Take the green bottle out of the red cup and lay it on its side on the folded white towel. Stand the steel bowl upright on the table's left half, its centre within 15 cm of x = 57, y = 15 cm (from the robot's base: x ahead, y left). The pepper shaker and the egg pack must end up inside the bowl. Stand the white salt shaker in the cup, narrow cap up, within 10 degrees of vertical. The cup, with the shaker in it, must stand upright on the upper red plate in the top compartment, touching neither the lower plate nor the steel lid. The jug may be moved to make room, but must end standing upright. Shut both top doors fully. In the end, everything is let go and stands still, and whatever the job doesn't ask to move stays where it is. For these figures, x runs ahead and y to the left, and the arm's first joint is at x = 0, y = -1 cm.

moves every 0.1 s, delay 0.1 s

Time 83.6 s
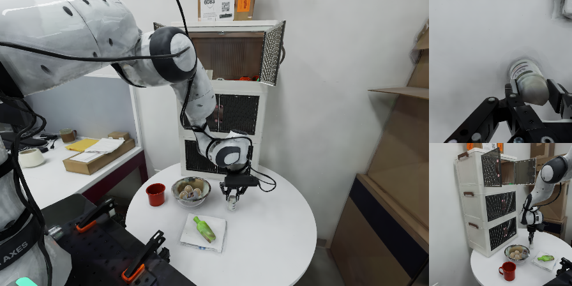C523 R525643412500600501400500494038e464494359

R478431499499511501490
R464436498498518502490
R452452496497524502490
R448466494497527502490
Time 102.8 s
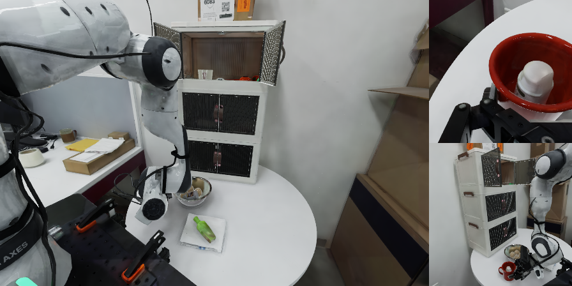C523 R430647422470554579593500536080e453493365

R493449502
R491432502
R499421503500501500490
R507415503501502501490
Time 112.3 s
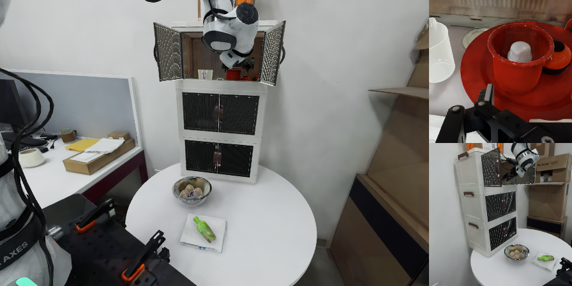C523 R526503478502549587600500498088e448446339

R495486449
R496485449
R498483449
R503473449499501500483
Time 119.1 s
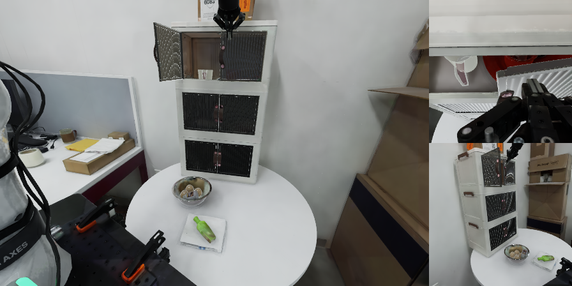C523 R515468462511572568598501483000e435432323

R509495521
R508495520
R507495517
R506495514
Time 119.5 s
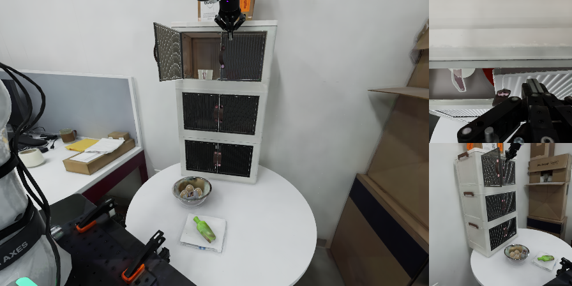C523 R516468465512572568598500482000e436433326

R504495510
R504495508
R495489496
R486483486
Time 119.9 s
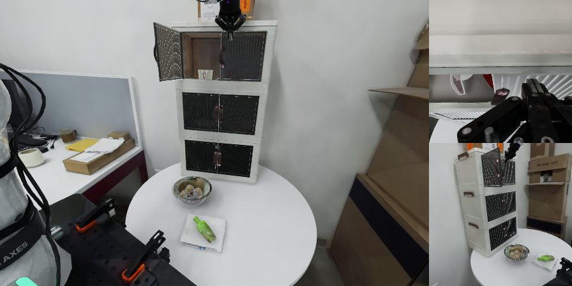C523 R516468466513572569598500482000e436434326

R481480479
R470479472501498500500
R462481467501497500500
R458484466500496501500
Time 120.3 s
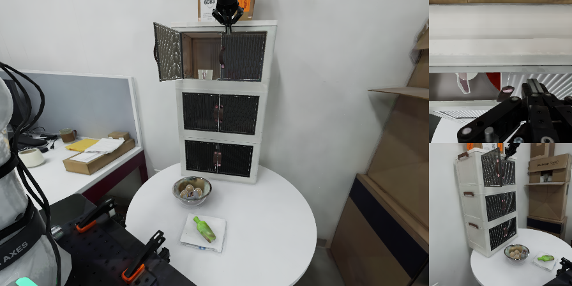C523 R512462463513571569598499483000e434432322

R452487470500494501500
R448490475500492501500
R447492479500491501500
R446493483499490500500
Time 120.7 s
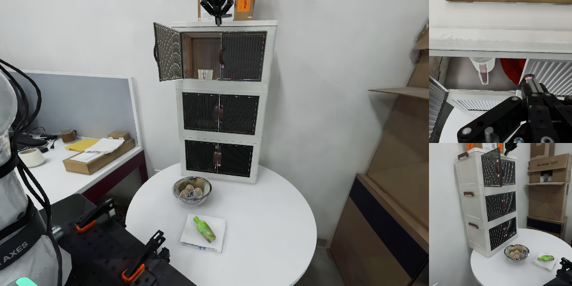C523 R501457457509570570599500488000e430428313

R446494485499489499500
R448494487500488499500
R448494488500488499500
R449494488500487499500
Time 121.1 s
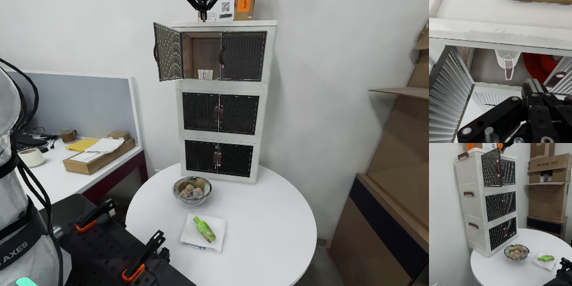C523 R486454456502571571600501497000e427426307

R452493489500488499500
R462495490500490499500
R468496491501491499500
R473497492501492499500
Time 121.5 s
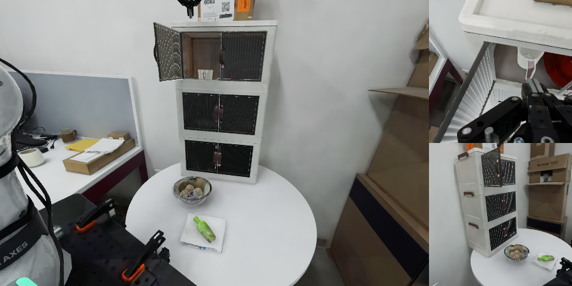C523 R472452454495571570600500506000e425425302

R475498493501493500500
R477498493501493500500
R479498493501494500500
R481498494501494500500
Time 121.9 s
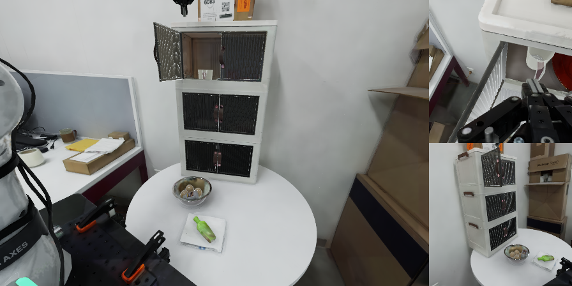C523 R467451454493571570599500510000e424425301

R482498494501494500500
R483498494501495500500
R484498494501495500500
R485499494501495501500
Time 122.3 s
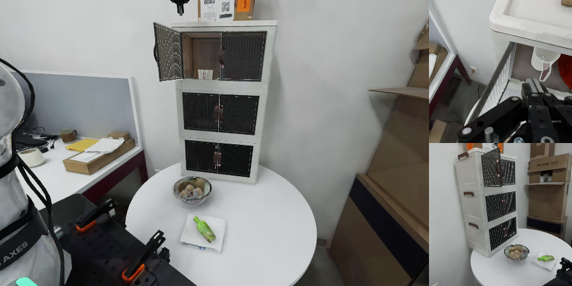C523 R464450453492572569599499513000e423424300

R488499494501496501500
R491500495501496500500
R492500495502496500500
R492500496502497500500
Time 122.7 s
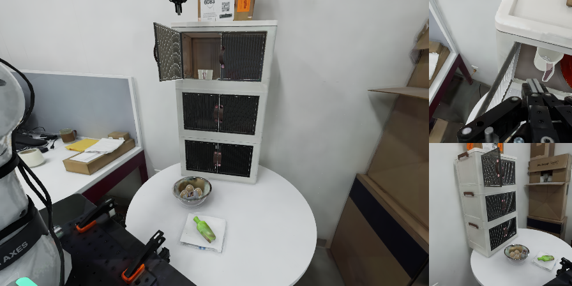C523 R463450453491572569599499514000e423424299

R493500496502497501500
R494499496
R497499497
hold
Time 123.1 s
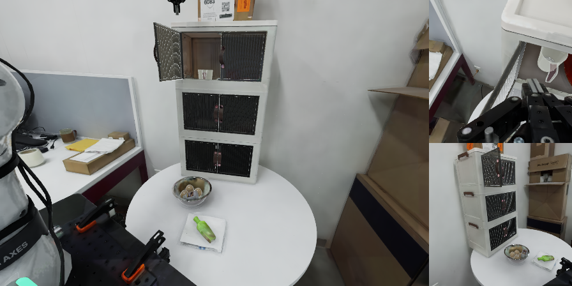C523 R461450452488571569599500517000e423424298

hold
R502500501
R502500502
R502500502
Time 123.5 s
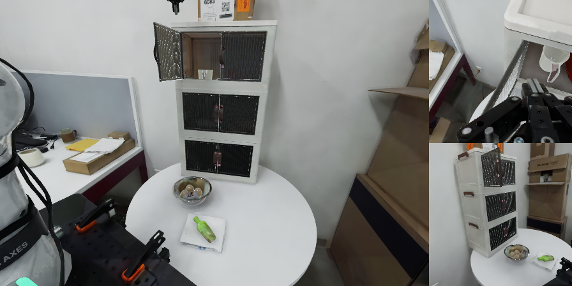C523 R461450452488571570599500517000e423424297

R502500502
R502500502
R502500502
R502500502
R501500502
hold
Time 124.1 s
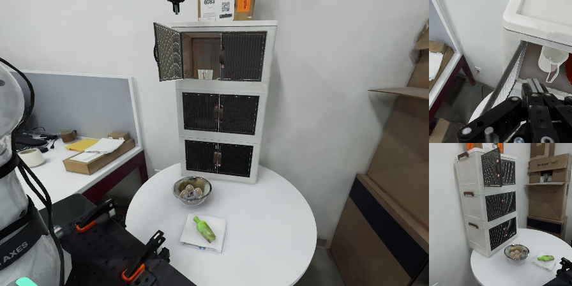C523 R461450452488570570599500517000e422424297

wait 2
R487500507
R472500512
R465500514
R460501515
R460502515
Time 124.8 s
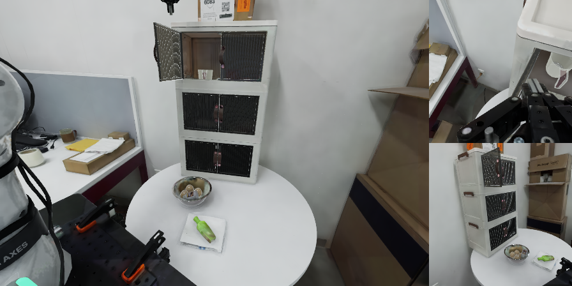C523 R453450455487570570598500518000e422424298

R461503514498502499500
R466514512498502499500
R472524511499502499500
R486536506499502499500
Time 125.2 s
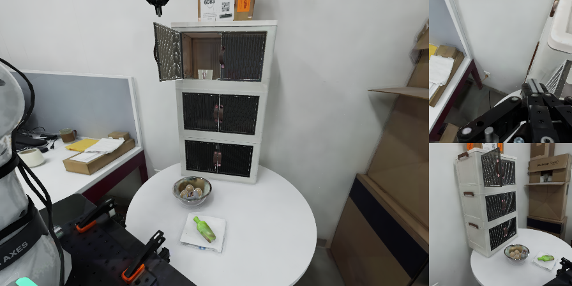C523 R441451460486570570598501519000e420424300

R498544501499502498500
R513540494499502499500
R524533489
R534518486
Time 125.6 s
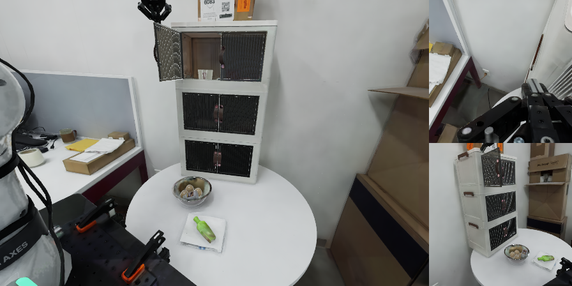C523 R441465461488571570599500517000e420424301

R542507483
R544502482
R545502483
R543502484
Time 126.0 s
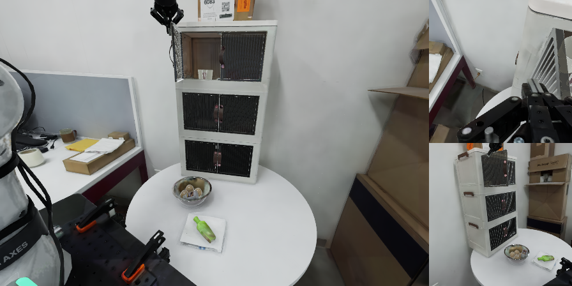C523 R454467458490569571599499515000e422424301

R541502486497498500500
R541502492497497501500
R542501499497497501500
R543499505498497501500
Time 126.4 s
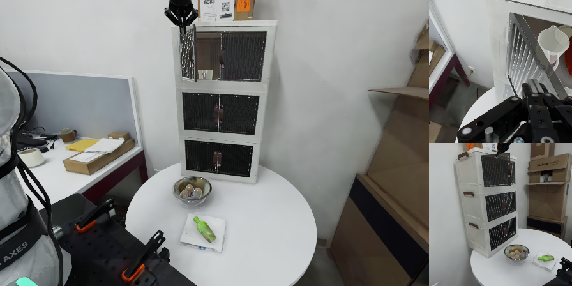C523 R468467454491570571599499514000e423425301

R544498513498497501500
R544497518498497501500
R542497521498497500500
R538497525498497500500
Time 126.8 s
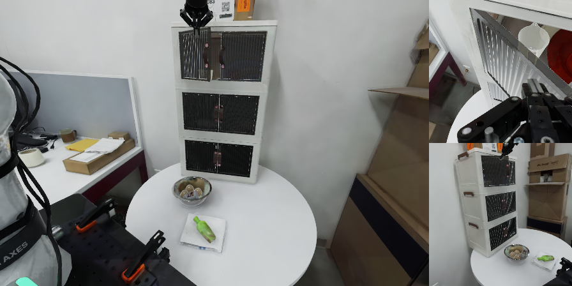C523 R483468456490570571599499514000e428426308

R534496528498497500500
R525496530498497501500
R519496531499497501500
R511496528499497500500
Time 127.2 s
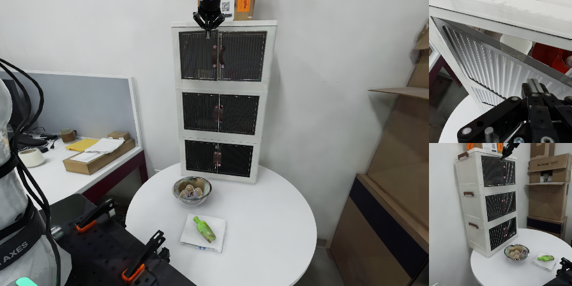C523 R492468462490570571599499514000e431429316

R506496525499497500500
R502495520498497500500
R501495518498498501500
R500495515
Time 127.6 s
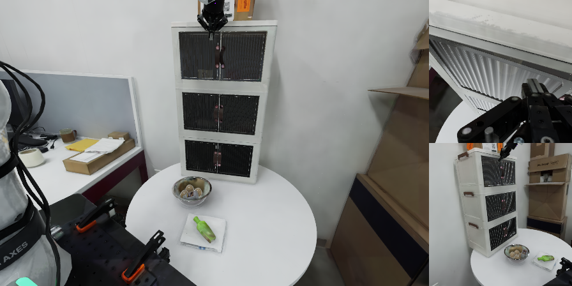C523 R494468468490570571599499515000e434431323

R500496512
R499496510
R499496511
R499496511
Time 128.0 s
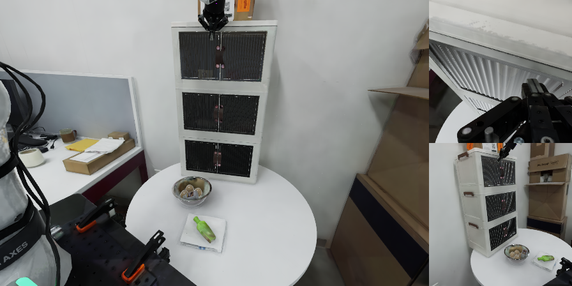C523 R495468469489570570599499516000e435432324

R499496511
R503490497
R506484484
R507482477
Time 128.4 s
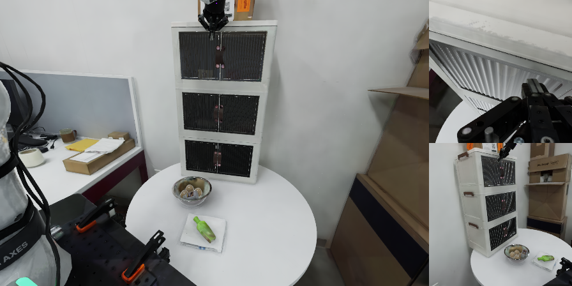C523 R495468469489570570599499516000e435432324

R505478467499499501517
R501476459499498501517
R497476456498498501529
R494478455498497501519
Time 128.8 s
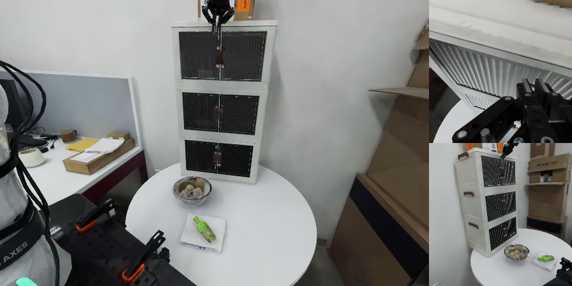C523 R500462463491569571599499514016e435431321

R491480459497497501526
R491483463497497501517
R491486467497498500535
R492488469496498500528
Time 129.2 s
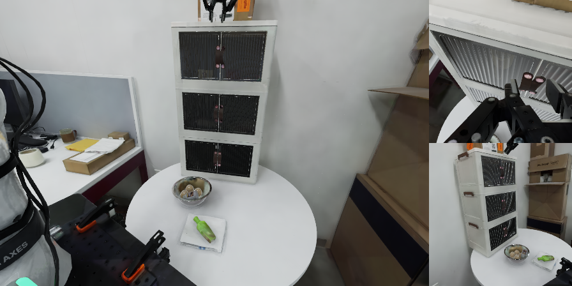C523 R500453453489568572599500515047e433428313

R493490471496498500533
R493491472496498500524
R494492473496498499522
R494493473495498499513
